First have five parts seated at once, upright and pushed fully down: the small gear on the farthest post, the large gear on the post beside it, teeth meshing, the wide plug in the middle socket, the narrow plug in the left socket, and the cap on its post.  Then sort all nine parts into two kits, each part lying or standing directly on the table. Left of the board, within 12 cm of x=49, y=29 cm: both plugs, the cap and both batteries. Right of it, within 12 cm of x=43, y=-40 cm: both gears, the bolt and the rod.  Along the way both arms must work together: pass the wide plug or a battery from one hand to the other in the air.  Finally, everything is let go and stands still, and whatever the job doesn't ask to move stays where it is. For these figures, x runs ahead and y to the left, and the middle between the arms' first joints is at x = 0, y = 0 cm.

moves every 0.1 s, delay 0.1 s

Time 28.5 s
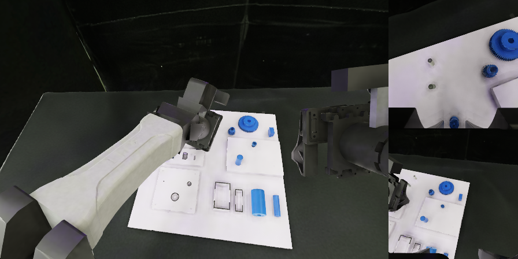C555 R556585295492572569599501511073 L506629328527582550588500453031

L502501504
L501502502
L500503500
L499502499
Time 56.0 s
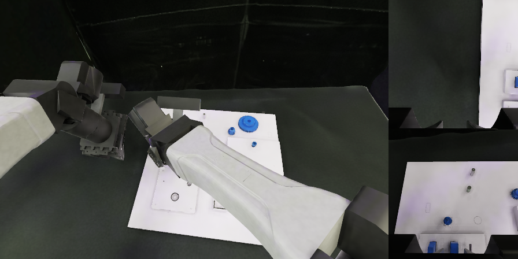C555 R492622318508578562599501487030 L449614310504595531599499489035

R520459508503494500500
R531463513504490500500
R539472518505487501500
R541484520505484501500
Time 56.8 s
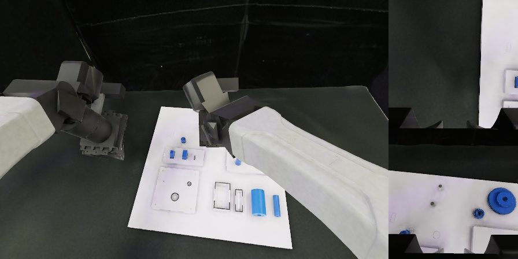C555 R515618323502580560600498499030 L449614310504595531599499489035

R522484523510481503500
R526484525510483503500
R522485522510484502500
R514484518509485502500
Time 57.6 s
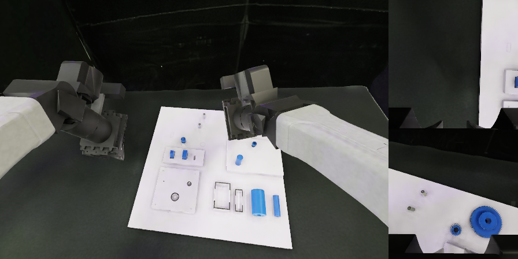C555 R529620330486578561598501520030 L449614310504595531599499489035

R502488509508494501500
R501491508508495501500
R500492507507495501500
R499492508507496501500
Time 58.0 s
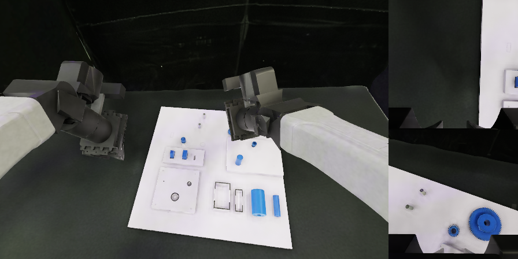C555 R530621331484578561597502524030 L449614310504595531599499489035

R499491509507497501500
R499492508507497500500
R499492507506497500500
R499492506505498500500
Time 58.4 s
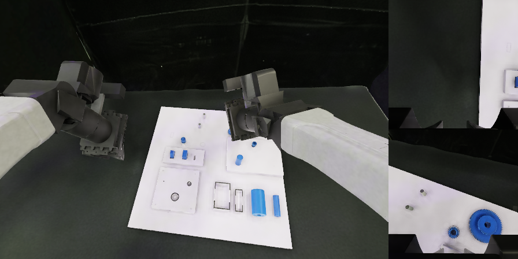C555 R530622331483577562597502525030 L449614310504595531599499489035

R499491506505498500500
R499491506505498500500
R499491506505498500500
R499492505505498500500
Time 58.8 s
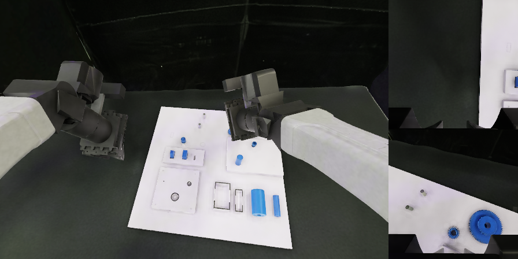C555 R530621332482576562597501526030 L449614310504595531599499489035

R499493503504499501500
R500494501
R500493501
R500493502
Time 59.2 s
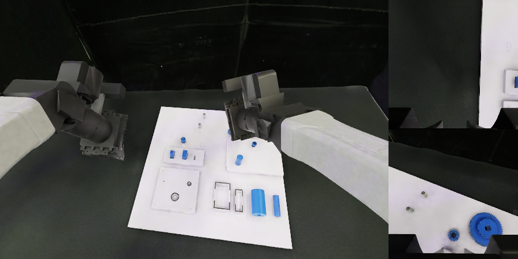C555 R530621333481574564596501527030 L449614310504595531599499489035

R500496501
hold
hold
hold
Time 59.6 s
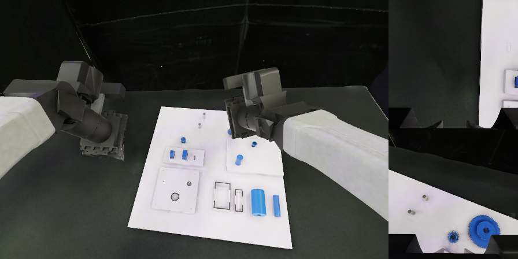C555 R530619333481573566596501527030 L449614310504595531599499489035

R498505505
R496509509
R495510512
R494512514
R494515515
R494517513
R495518511
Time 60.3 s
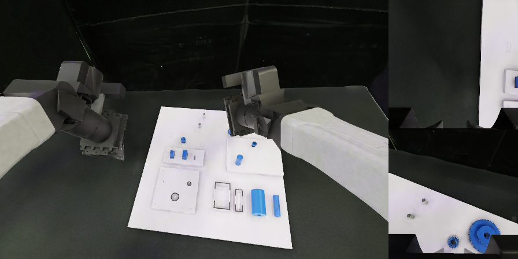C555 R529620335481573566596501527030 L449614310504595531599499489035

R495517510
R495517510
R495517510
R495516509
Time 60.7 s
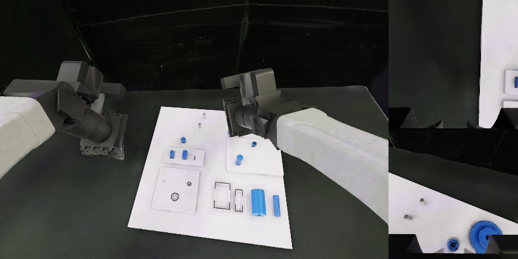C555 R529622336481573566596501527030 L449614310504595531599499489035

R496513508
R496512507
R496511507
R496511506
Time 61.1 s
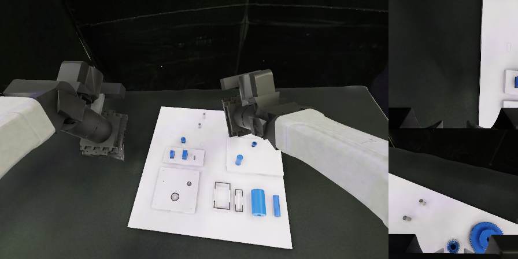C555 R529623337481573566596501527030 L449614310504595531599499489035

R496512506
R497511504
R498506502
R499501502
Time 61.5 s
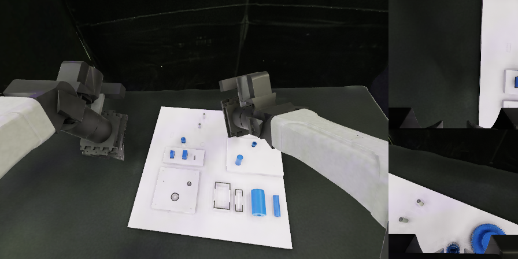C555 R528626338481574565596501527030 L449614310504595531599499489035

R500497502
R500498502
hold
hold
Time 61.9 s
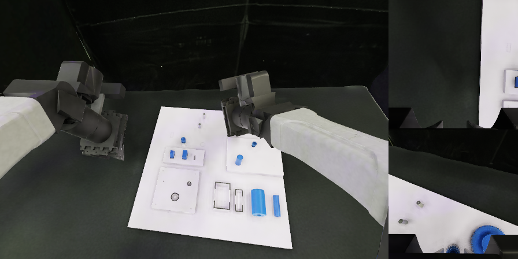C555 R528626339481573565596501527030 L449614310504595531599499489035

hold
R501501499499500499470
R501501499499500499470
R501501499499500499484
R501503498499500499488
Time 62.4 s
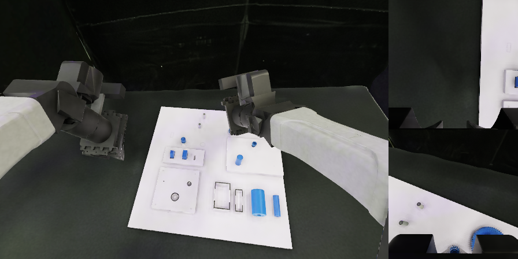C555 R528625339481573566596501527012 L449614310504595531599499489035

R501504497499500499488
R501502498499500499488
R500490498
R499478498
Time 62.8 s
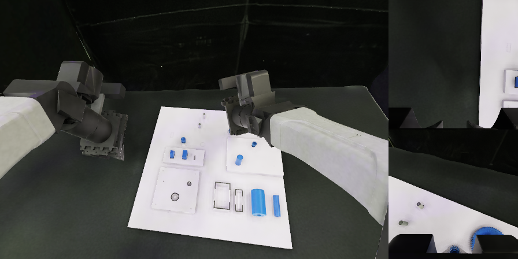C555 R528625339481573566596501527012 L449614310504595531599499489035

R492472503499499500490
R485471508500498500490
R474481513499496500490
R466497513497495499490
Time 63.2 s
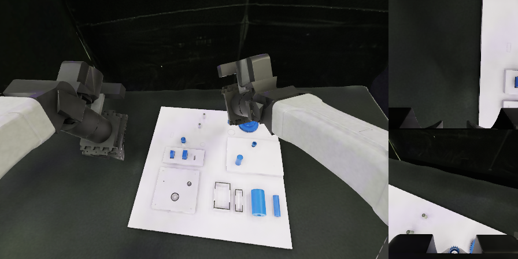C555 R526616344480571568596501528012 L449614310504595531599499489035

R470511506494495498490
R475516501493496498490
R481512501494497498490
R485505504496498499490
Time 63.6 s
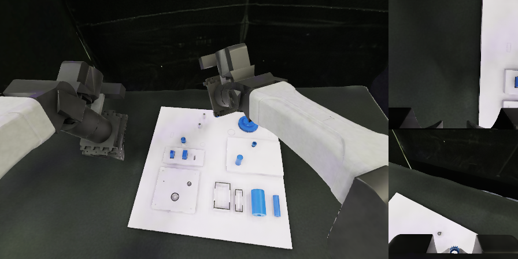C555 R516617349476571566594501533012 L449615310504595531599499489035

R485502504497498499490
R486502501497498499490
R487504499497498499490
R491506496497498499490
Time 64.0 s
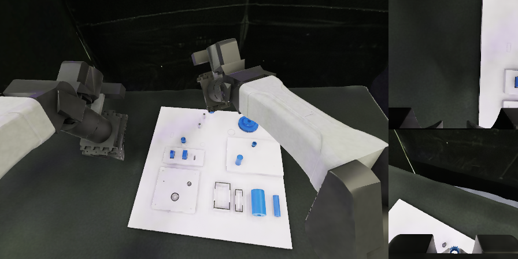C555 R512616353475571565594501535012 L449615310504595531599499489035

R492506496497498499490
R492505497497499499490
R492503499
R491503498
